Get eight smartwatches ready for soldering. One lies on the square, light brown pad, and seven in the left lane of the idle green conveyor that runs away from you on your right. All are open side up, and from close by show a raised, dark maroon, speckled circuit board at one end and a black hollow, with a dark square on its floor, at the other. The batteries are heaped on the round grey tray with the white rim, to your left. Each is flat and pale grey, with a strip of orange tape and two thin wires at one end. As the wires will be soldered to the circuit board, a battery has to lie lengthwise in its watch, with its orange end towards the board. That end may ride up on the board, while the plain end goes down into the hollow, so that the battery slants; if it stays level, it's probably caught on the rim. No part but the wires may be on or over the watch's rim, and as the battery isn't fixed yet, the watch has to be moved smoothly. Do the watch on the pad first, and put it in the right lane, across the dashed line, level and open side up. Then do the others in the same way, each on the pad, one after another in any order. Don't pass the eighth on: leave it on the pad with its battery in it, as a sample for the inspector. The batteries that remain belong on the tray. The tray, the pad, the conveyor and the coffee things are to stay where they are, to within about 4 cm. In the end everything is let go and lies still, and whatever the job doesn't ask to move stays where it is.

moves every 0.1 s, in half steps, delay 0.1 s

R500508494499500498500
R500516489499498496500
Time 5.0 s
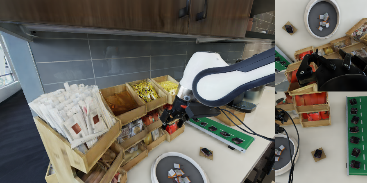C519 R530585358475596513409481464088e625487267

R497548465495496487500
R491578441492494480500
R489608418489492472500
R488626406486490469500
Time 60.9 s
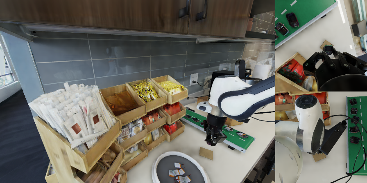C519 R585614364498600501500501400036e631487274

R495586498499510496490
R500572500499508496490
R500554500499506496490
R500532500
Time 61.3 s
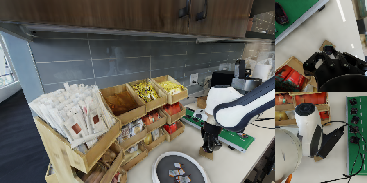C519 R583625364499600500496500400036e626486282

R497518499
R497510499
R496506500
R497504497
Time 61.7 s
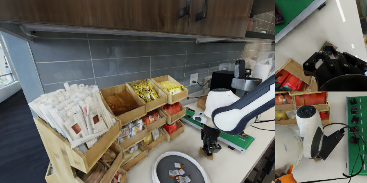C519 R583629364500600500496500400036e623486285

R497502497
R497502497
R497502497
R497502497
R497502497
hold
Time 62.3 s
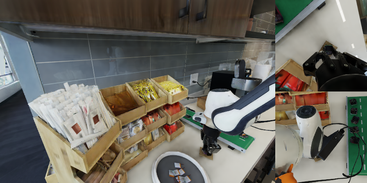C519 R583629364500600500495500400036e623486285

hold
hold
R500500500500500500518
R500500500500500500518
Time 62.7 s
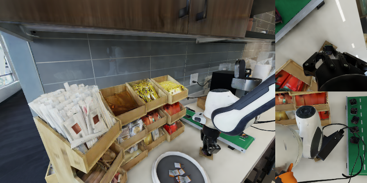C519 R583629364500600500494500400036e623486285

R500488500500500500518
R500476500500500500512
R497442499500502500500
R495410498500504500500
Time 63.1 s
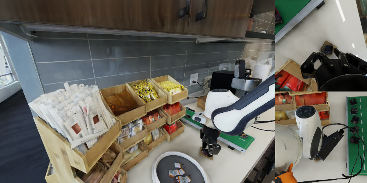C519 R583629364500600500494500400054e623486284

R468408480499530498500
R444420467499554498500
R409448444499590498500
R381470429497616499500
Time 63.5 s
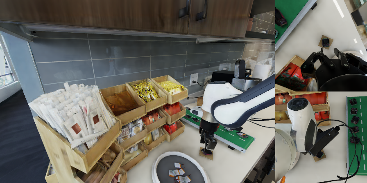C519 R576619362499600501476501403054e626486278

R362484419497634497485
R350490416495646498485
R339492416495656498487
R338494418495656498500e433500520
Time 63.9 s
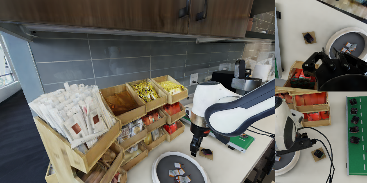C519 R558616352498600502428500431040e623486274

R366498433493630499500e441500524
R364500434493630499500e437502532
R364500434493630499500
R393500452492602497500
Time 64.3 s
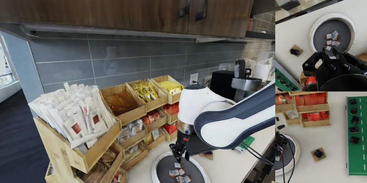C519 R539616342498600503401499485039e617486276

R423500468492576497500
R459500488491546495500
R488498503493524494500
R504498509493512494500
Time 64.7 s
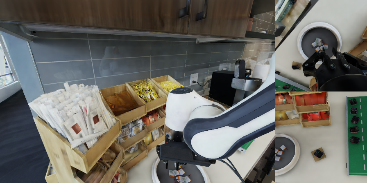C519 R526616335498600502402497522039e611486279

R507496508495506493500
R508494503495502493500
R505494502496500495500
R503494503
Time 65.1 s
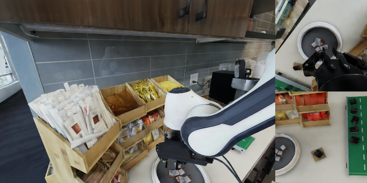C519 R526616336499600501403498525039e610487280

R503498501
hold
hold
hold
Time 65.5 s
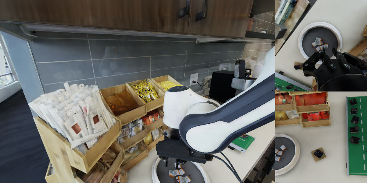C519 R527616336500600500403500526039e610487280

hold
hold
hold
R502498499500492500495
R506498498498484501495
